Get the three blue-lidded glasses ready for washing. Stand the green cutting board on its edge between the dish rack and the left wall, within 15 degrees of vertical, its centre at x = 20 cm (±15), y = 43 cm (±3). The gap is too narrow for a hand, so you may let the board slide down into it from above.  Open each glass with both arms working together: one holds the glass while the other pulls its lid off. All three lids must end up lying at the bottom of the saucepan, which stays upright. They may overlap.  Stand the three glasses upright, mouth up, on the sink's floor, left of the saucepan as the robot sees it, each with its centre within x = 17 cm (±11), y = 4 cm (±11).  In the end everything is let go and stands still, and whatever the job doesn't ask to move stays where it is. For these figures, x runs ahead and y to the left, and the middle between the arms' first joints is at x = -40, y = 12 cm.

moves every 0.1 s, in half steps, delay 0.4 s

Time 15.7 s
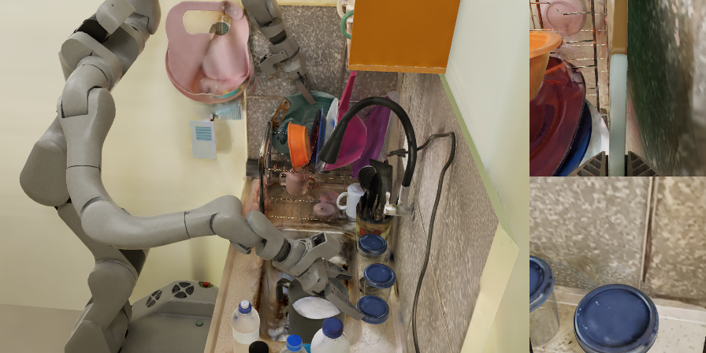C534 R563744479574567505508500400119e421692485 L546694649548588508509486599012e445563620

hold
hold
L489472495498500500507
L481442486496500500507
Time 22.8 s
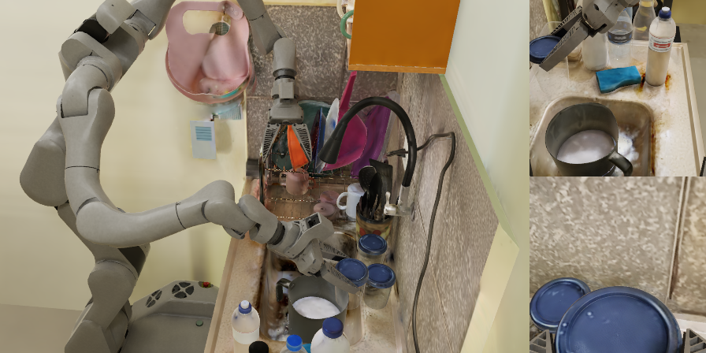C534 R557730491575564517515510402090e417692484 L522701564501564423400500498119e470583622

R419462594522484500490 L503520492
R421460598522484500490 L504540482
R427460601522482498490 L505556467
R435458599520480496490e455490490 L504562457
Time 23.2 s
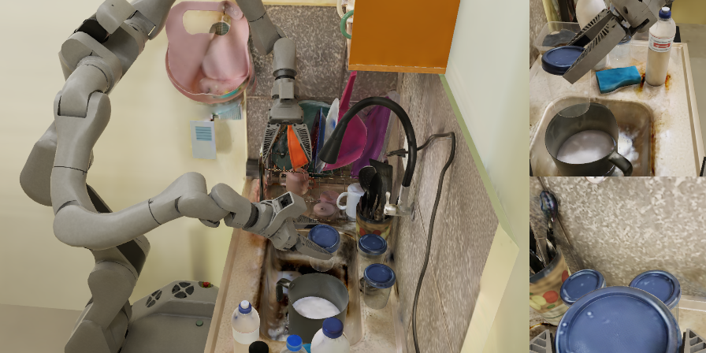C534 R543722510573559535525524406090e407694484 L522701564501564423400500498119e470584620

R455460591514480495490e470480481 L502558456
R472464579507480493490 L502550458
R484468568503482494490 L502538462
R491472557503484494490 L501532468
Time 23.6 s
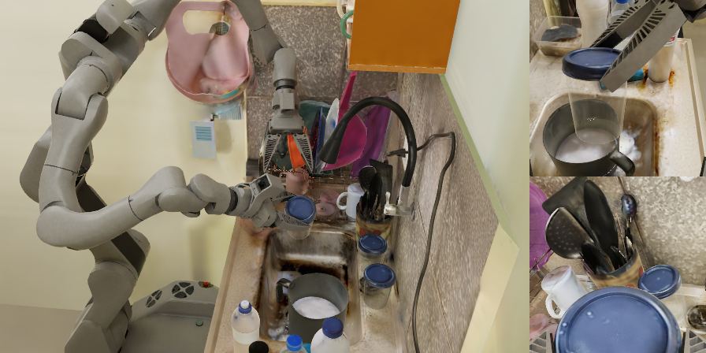C534 R529713529569551551536536414090e398695484 L523709560502564423400500498119e473590617

R499478532502492496490 L500518482500500500460
R501490510e503492492 L499508492500500500460
R498494504e499492492 L502500498500500500460
R497496506 L502498498500500500460
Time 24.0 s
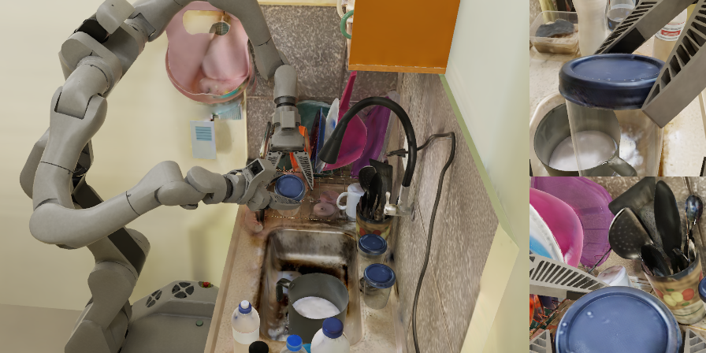C534 R524707543564546561548539421090e395693482 L523718552501564423400500498119e475597613

R497498506 L500498496500500500460
R497498506 L500498496500500500460
R497498506 L500498498500502500460
R497498506
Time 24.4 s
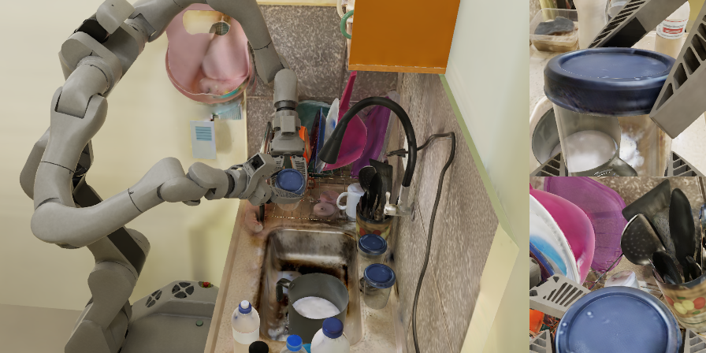C534 R524705545564545562550537422090e396692481 L523719551502564423400500498070e475599612

R497498506
R497498506
R497498506
R497498506
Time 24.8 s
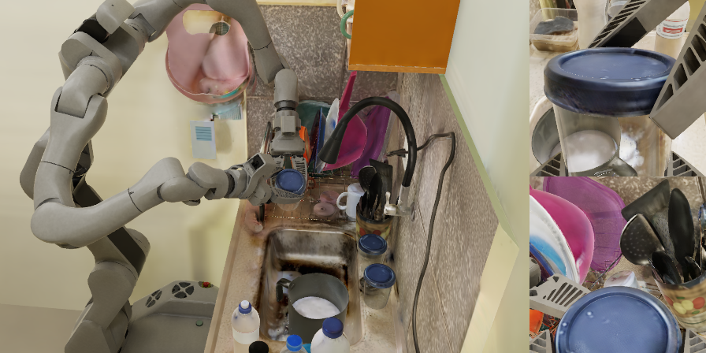C534 R524705545564545562550537422090e396692481 L523719550501564424400500498070e475599612

R497498506
R496500504
R496500504
R497498506
R496500504
R496500504
R496500504
R496500504
R497482492
R498464480
R510450459495506494490
R522452440489514491490 L504502502
R537480426479526486490e475492494
R546506419472536481490e459510510
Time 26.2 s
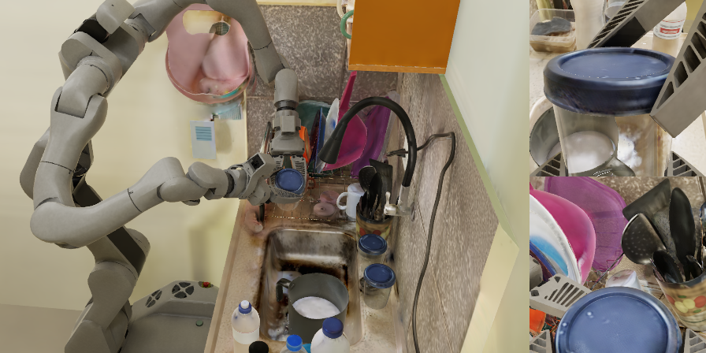C534 R523703544563545563550538422090e396691480 L523719550500564423400499499070e475599612

R548536415468540485490
R548554415469538491490
R536590436475524506490
R523612452482514522490
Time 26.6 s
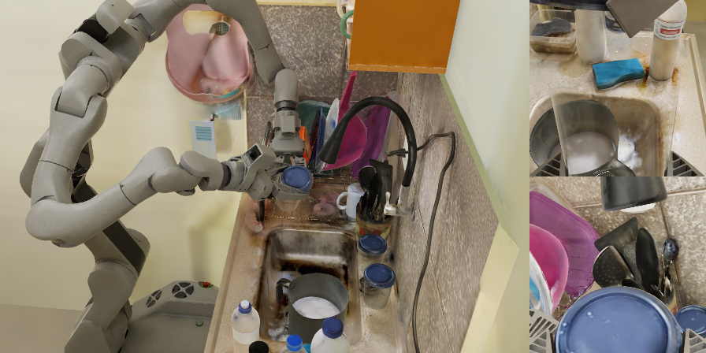C534 R529696533575545550542527413090e396689479 L523719550501564423400499499070e475599611

R521620452483510530490
R520618458485506532490
R520614456485504530490
R522612454485506530490
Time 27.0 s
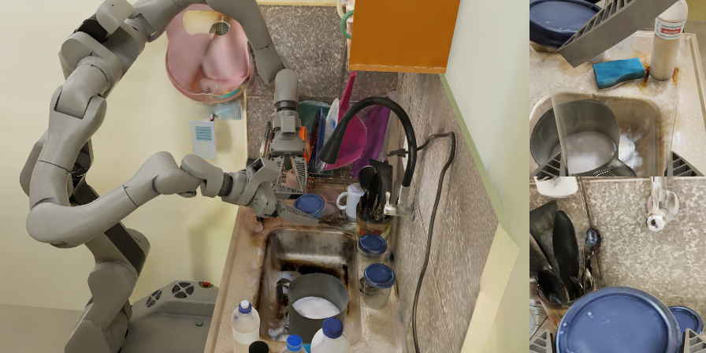C534 R537711520582552525523509403090e394693482 L523719550501564423400500499070e475599611

R524612455485506530490
R528608457487506529490e590488511
R528604461489504527490e588484514
R532592461490504525490
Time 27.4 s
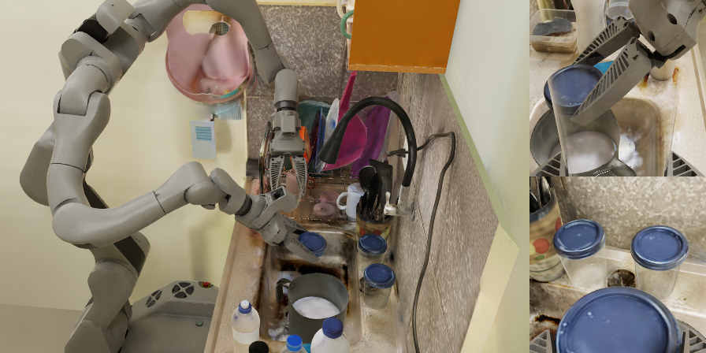C534 R538739515567572517519505402089e407692482 L523719550501564423400500499070e475599611

R532590473490504523490
R531590485492504523490
R527588491494502521490e587482544
R527584493496502520490e587474550
